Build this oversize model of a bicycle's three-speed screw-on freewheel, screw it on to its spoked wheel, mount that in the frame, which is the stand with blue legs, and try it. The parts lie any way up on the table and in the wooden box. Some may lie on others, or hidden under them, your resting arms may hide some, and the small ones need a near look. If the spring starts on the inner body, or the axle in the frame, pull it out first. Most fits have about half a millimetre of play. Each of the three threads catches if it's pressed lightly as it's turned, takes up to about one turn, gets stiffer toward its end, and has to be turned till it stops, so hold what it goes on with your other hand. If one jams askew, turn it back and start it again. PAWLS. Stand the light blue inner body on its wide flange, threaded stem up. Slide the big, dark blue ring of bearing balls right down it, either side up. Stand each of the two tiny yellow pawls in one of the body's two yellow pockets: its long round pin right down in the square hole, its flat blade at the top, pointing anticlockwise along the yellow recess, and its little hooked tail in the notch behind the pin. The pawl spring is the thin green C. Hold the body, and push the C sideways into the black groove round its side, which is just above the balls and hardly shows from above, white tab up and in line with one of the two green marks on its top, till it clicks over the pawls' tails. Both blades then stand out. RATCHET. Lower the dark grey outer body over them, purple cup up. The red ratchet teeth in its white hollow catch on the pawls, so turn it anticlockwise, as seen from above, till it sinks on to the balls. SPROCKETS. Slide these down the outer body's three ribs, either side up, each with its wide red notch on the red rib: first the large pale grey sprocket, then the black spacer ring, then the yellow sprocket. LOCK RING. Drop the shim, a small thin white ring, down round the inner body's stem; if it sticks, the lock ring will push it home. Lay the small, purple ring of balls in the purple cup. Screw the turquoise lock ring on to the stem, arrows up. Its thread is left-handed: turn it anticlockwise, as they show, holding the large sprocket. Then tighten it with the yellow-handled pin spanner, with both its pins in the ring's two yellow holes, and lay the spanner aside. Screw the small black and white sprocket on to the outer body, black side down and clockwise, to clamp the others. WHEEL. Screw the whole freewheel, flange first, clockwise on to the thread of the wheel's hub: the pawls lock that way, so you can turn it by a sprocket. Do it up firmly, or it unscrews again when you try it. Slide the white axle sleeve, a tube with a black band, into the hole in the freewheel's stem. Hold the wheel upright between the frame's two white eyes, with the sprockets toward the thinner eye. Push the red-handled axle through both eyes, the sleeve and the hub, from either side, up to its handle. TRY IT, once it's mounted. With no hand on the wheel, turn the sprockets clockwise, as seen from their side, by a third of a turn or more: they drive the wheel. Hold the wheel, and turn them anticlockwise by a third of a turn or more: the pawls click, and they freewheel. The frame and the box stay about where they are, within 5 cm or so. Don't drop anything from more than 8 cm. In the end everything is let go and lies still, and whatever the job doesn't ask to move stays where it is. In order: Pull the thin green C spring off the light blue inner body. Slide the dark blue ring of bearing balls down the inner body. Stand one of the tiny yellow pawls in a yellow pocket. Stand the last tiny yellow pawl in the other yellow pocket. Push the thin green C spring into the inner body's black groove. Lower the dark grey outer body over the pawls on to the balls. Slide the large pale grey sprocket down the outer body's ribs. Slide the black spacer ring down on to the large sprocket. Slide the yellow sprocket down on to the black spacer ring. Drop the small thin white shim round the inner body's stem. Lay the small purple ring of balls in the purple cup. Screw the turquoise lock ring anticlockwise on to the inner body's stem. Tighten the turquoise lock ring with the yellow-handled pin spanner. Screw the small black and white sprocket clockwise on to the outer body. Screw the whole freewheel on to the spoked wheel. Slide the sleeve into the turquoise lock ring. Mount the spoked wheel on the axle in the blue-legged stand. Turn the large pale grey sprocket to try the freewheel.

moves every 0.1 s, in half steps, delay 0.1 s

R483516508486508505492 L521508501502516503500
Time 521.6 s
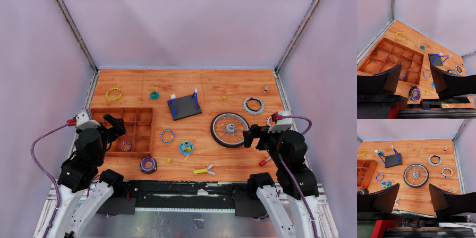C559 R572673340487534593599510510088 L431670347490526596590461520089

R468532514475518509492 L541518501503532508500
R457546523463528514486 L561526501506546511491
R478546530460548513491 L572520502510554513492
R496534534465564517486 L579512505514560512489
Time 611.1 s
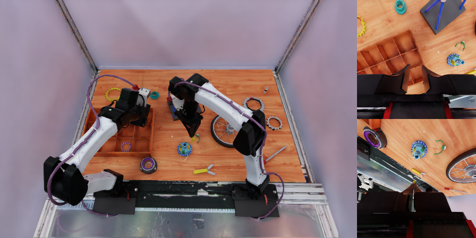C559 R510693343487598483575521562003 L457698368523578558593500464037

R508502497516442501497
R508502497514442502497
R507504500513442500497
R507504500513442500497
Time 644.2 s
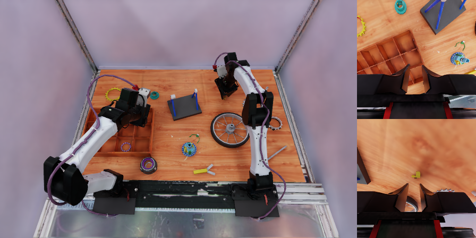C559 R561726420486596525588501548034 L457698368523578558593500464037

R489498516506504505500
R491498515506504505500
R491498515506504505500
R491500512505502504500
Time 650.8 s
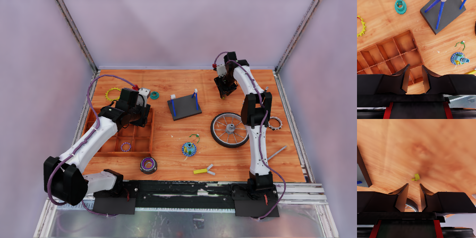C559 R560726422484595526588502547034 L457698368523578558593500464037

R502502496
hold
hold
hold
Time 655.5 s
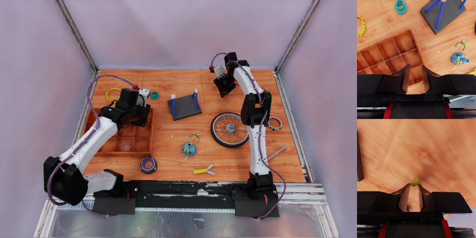C559 R560727424478594525576500566026 L457698368523578558593500464037

R471424449519488483490
R456416443533482474490
R439414451548476468490
R432418467558472468490
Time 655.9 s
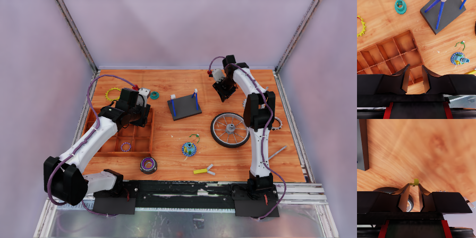C559 R557724413483596523572496570026 L457698368523578558593500464037

R439432476560474467490
R450442478559478465490
R454444480559482465490
R453440475560482464490
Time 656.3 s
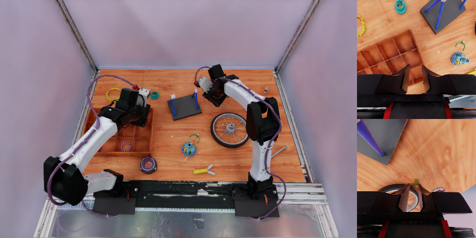C559 R546719403490592539556473578026 L457698368523578558593500464037

R452436474562482465490
R452432471560482467490
R452430471561482468490 L511498501488488497500
R453430468560484469490 L522496503477478493500
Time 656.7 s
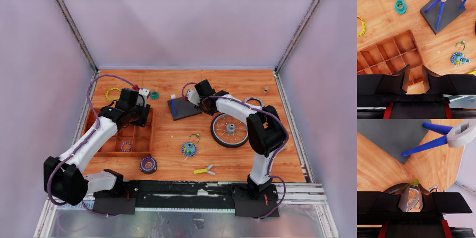C559 R538718394497584555537450578026 L457698368523578558593500464037

R455432464560484469490 L532494503466468488495
R454430463560486469490 L537494499462464486495
R455430461560486469490 L535496490459462486494
R456428459559486472490 L535498486458460484500
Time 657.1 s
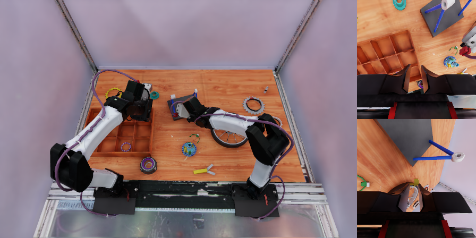C559 R529715385500572570516431571026 L461697371520584550597492476033

R457428454559486472490 L535498483456458486500
R458426452560488474490 L538498481455458484500
R458424452560488476490 L540498480453460485495
R457424450560488476490 L540498477452460484495
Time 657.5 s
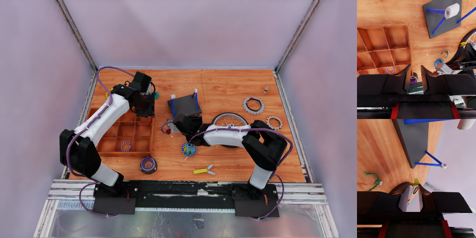C559 R519713376498557582492418556026 L466696372516591539599483497030

R459426446557490476490 L542498476452460484495
R457430444557490476490 L543498474451462482500
R458438442555490476490 L545496473451462482500
R461450439553490474490 L546496472449462483500
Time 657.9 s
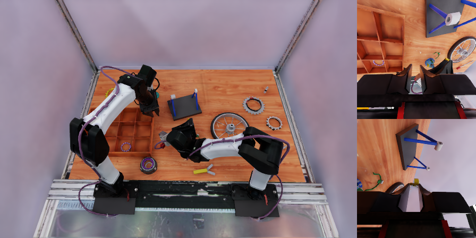C559 R510706368491538592474410534026 L472695373517595525596478518025

R480458457539498482490 L545494470449460483495
R497458477529506495490 L544494471449460483495
R512460493520512503490 L544492471448460482494
R519468495515512506490 L544490471447460483500
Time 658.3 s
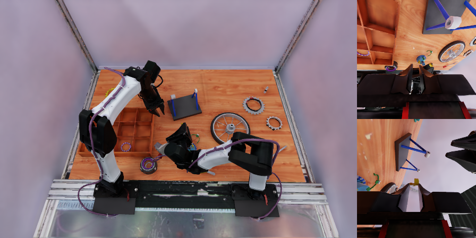C559 R504704362486525596461409518026 L478695373521597511589476539020

R518478494511512504490 L543490474447460483500
R518484494509510505490 L545488473447460483500
R515486493506510505490 L543488474447460483500
R511492494505506504490 L543486474447460483500
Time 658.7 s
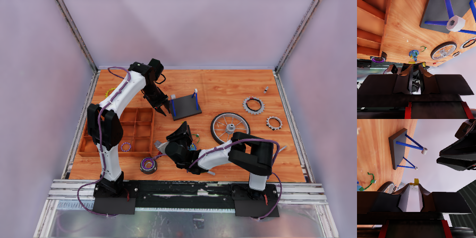C559 R505701362488521597463408515026 L484694373528596497579479558018

R505494494 L542486476447460483500
R502496496 L541484478447458483500
L530486480455468487500
L518486481467478490500
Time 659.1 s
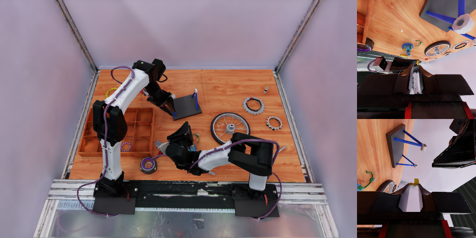C559 R506701362490518598464408514026 L491694373536592486566485573018

L507488482475486494500
L502490483482492496500
L510504477483494498500
L518516474485494497500
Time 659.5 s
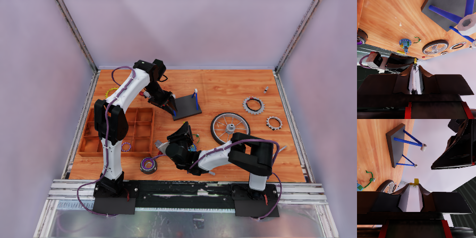C559 R506700361491518598464408514026 L492693372540590483561488578018

L521524471486496498500
L517522477489498499500
L523512480
L524508482
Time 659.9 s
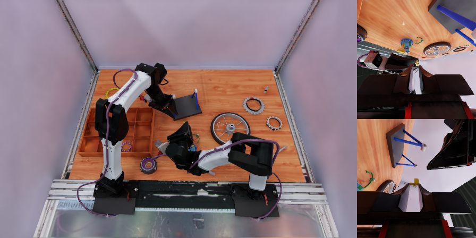C559 R506700361491518598464408514026 L493697370539590479560493580018

L521512481
L521510481
L519506483
L519506483
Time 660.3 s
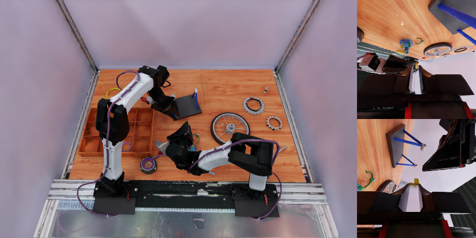C559 R506700361491518598464408514026 L495700369539590478560494580018

L518502481
L515498483
L511492484
L509490485
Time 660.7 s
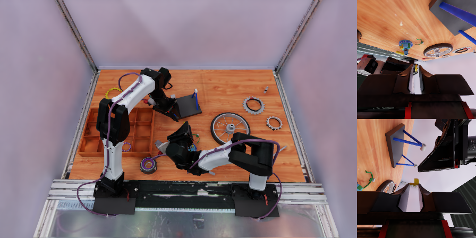C559 R506700361490518598465407514026 L497702369539590478560494580018

L506488485
L508488484
L508488484
L506488485
L504488489
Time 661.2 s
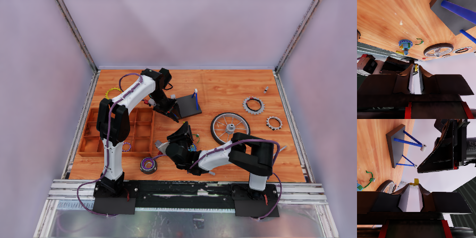C559 R506700361490519598464408514026 L497702368539589477560494580018

L501490494
L499496498
hold
hold
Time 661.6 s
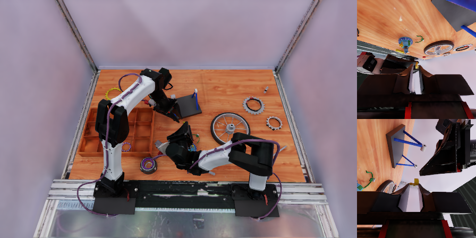C559 R506700361490519598464408514026 L498700367541589478560493580018

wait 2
L504504499500500503500
L509506498499500506500
L515506496500500507500
L518506497500500507500
L517504499502498506500
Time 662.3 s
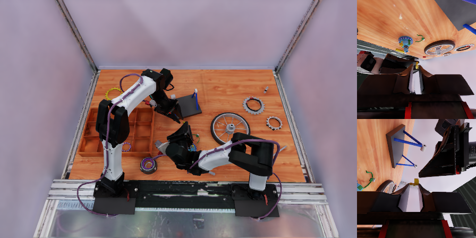C559 R506700361490519598464408514026 L499700365540589477560494580018

L514502502503498508500
L509502505505498506500
L505502509505498506500
L501502512506498505500
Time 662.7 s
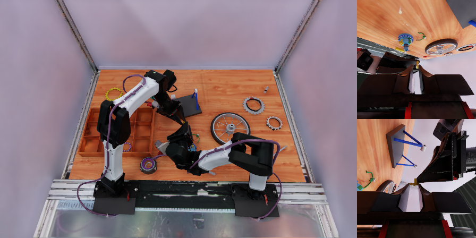C559 R506700361490519598464408514026 L502700363539589476560495580018

L498502514506498505500
L498502514506500505500
L498502514505500504500
L500500513505500504500
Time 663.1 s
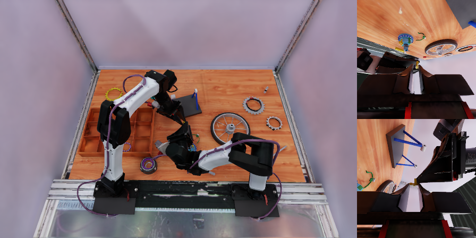C559 R506700361490519598464408514026 L502700364539589477559495580018

L499504508
L498508504
L500508500
L499508498
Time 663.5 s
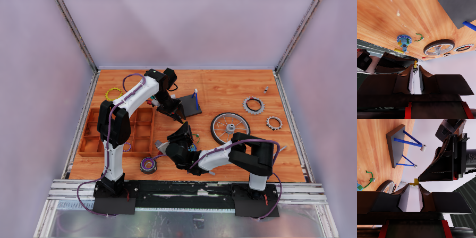C559 R506700361490519598464408514026 L502699365538590479559493580018

L500508497
L502506499
L502504499
hold
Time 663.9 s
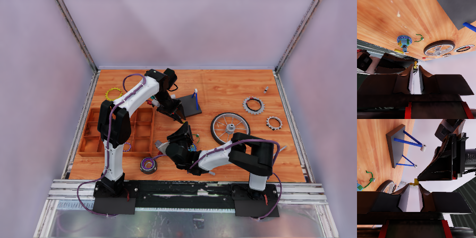C559 R506700361490519598464408514026 L502700365538590479559494580018

hold
hold
L502498499502500499483
L500498500500500500483
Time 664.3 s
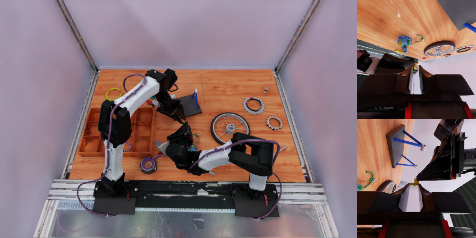C559 R506700361490519598464408514026 L502700365537590478559495580015

L500498500500500500490
hold
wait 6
R500502500500500500514
R500500500500500500510
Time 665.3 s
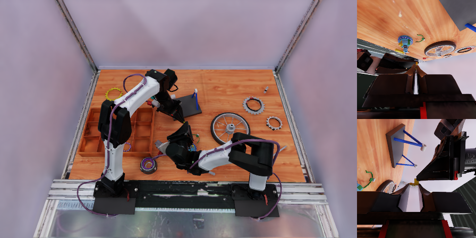C559 R506700362490518598464408514026 L501700365537590478559496580004

R500500500500500500509
hold
L498504497
L499504496
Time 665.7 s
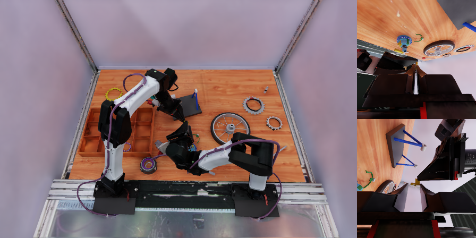C559 R506700362490518598464408514036 L502700365537590479559494580004

R502496470 L499504496
R505490441 L498504497
R515488431492502509500 L499504496
R528488438488506517500 L499504496
R545494463481512527500 L498504497
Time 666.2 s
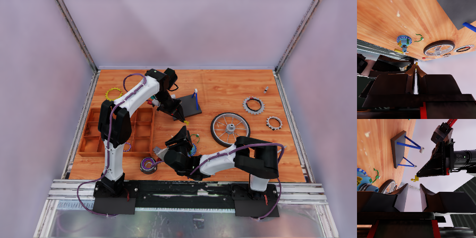C559 R504699354485521597466407515036 L502700365537590479559494580004

R547500476476516534500 L498504497
R544504481474514538500 L507510490502516503497
R534504482470510543500 L514516482508530507497
R530506480469508544500 L520520477511544511497
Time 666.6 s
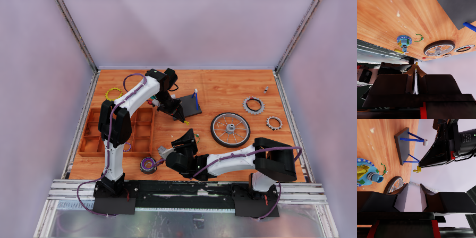C559 R511698350486529595483405526036 L502700365537590478561494579004

R528506481467506546500 L523518477517552512497
R528508481466506544500 L516512478518554514497
R528508481464506545500 L510512477519554515497
R532512483464506542500 L506514478518554517497
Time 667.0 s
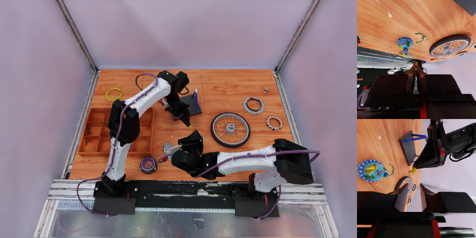C559 R515697346480538590505408540036 L508704362528593477578492563004

R533518484463508541500 L506516478516554518497
R536522485464508538500 L506516478517556519497
R535524483464506538500 L503516478517556519497
R534524482462506539500 L503516478517556519497
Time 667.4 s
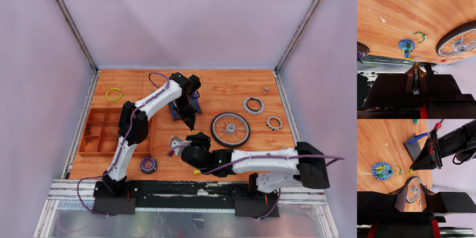C559 R519696344472546584527420553036 L513707358517596479591493540004

R533522480463506541500 L501514479517556519497
R530520480463506541500 L498520484516550518498
R529522478463504541500 L495526486515544516498
R527522479462504539500 L488540494510532513498
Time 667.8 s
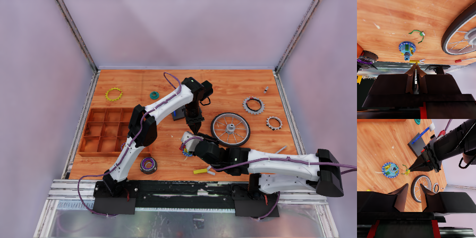C559 R524696341462551577545437563036 L517710354506598483599497516004

R523520480465502537500 L486546501507520510498
R515520483472500526500 L486544508506512508498
R514520482471500528500 L490530513506508505498
R515520481468500530500 L497510515508506501498
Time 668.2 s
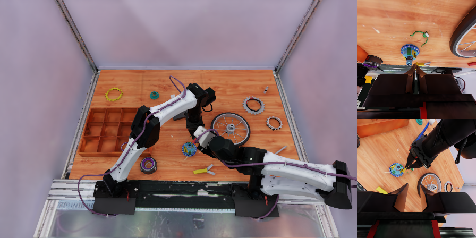C559 R528696339453553571557456570036 L515716352499599483600502507004

R520518480466502534500 L497504512507506500498
R517514479469500532500 L495504509506504501498
R509516478471498528500 L493502508504504502498
R507518480473496524500 L493500508504504502498
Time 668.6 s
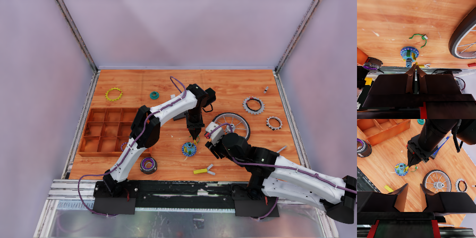C559 R532696337446552566565476572036 L516717353500599484600501506004

R505518481473496524500 L495498506
R508516481474498522500 L496498505
R505512484477496520500 L498498504
R497512487484496512500 L500496503
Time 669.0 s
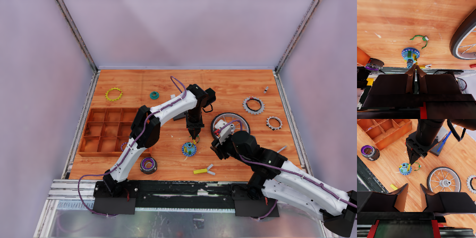C559 R534697336440550562568492573036 L515718353499599486600502504004

R494514489486496505500 L500496503
R491514492490496500500 L501496502
R494514495492496499500 L501496502
R496512498493498498500 L501496502
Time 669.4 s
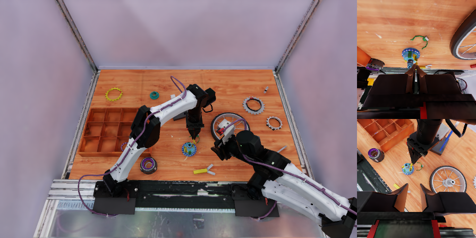C559 R535697335437549560568498573036 L515718353499599486600502504004

R497512500 L501496502
R498508501
hold
hold
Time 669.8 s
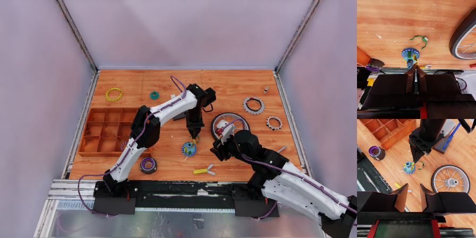C559 R534698334436552557567500574036 L515717354499599486600501504004

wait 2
L498506497500492500498
L495512494500484500498
L495520491500482500498
L501516494502482499498
L508500501507486492498
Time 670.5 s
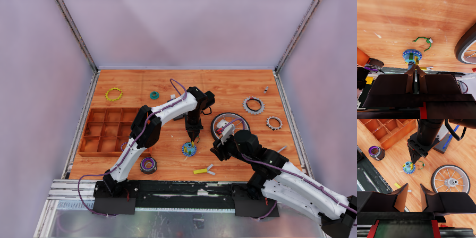C559 R534698334437552557567500574036 L514722352496599484600505507004

L511494504507488492498
L508498504507492492498
L508500504507492492498
L505502504505494494498
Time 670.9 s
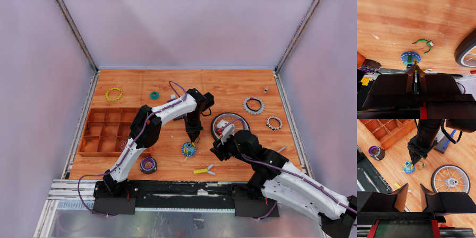C559 R534698334437552557567500574036 L514724352497599484599505510004

L507496502505494494498
L508488504505494494498
L507486502505494494498
L504486502504494495498
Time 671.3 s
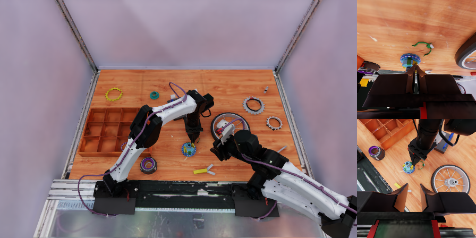C559 R534698334437552557567500574036 L514726352497599485599504510004

L504486502504496495498
L504484502504496495498
L504486502504496495498
L503488500
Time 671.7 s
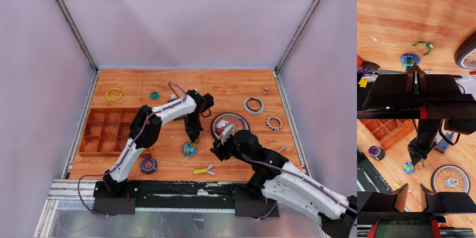C559 R534698334437552557567500574036 L514725352498599486599503511004

L502494499
hold
L500504497
L499504498
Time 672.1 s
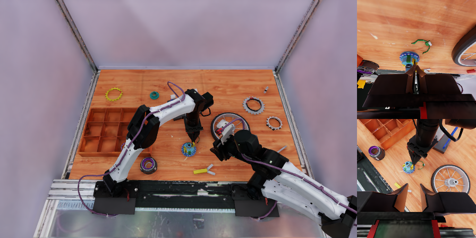C559 R534698334437552557567500574036 L515723352500599487599502513004

L499504498
L499504498
L500504497
L499504498
L500504500
L500504500
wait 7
L497504500
L493506498500498500498
L490510497
L489512496
L494508499
L497504502
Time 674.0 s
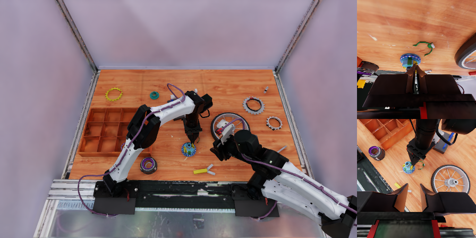C559 R534698334437552557567500574036 L514726351499599486599503513004

L496506501
L494510499
L500500500500500500498
hold
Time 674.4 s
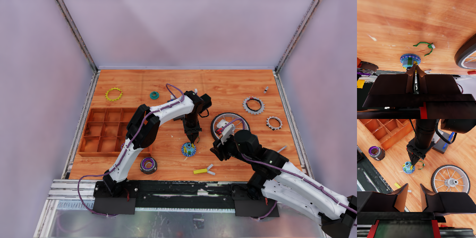C559 R534698334437552557567500574036 L513726351501599485599501514004

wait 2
L504500502502506499498
L504500502500514500498
L506502501500520500498
L502502499500524503498
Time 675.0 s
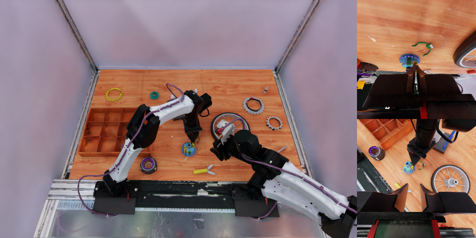C559 R534698334437552557567500574036 L515726353502599486599500512004

L494504495498522504498
L490504490496520505498
L490508487498516507498
L490510487498512507498
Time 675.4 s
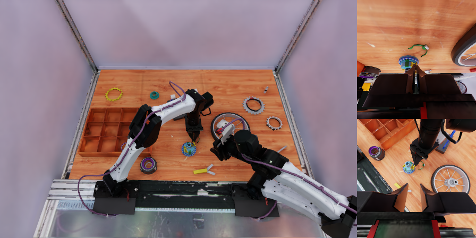C559 R534698334437552557567500574036 L516726354503599486600498505004

L490510487498508507498
L490510487498506507498
L490510487498506507498
L490510487498506507498
L490510487498506507498
L490510487498506507498
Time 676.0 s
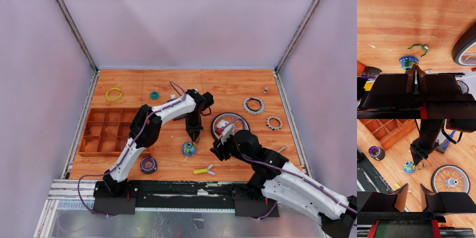C559 R534698334437552557567500574036 L516726354502599486600498503004

L490510487498504507498
L500500500500500500498
hold
hold
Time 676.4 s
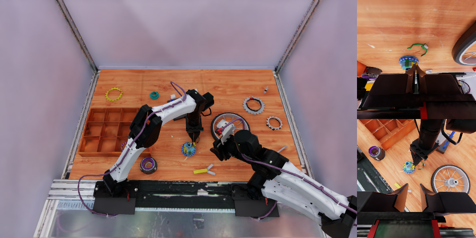C559 R534698334437552557567500574036 L516726353502599486600498502004

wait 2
L500494500501498502498
L500486500501496504498
L498486497502496506498
L495482496502496506498
L492484496502494503498
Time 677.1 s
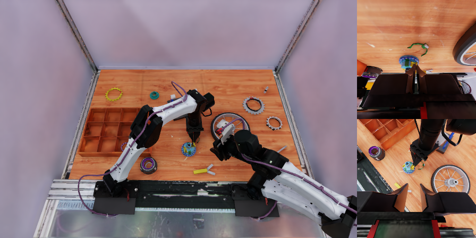C559 R534698334437552557567500574036 L516726353500599485600500501004

L492486496503494500498
L494488499503494500498
L494486499504494499498
L496486501504494499498
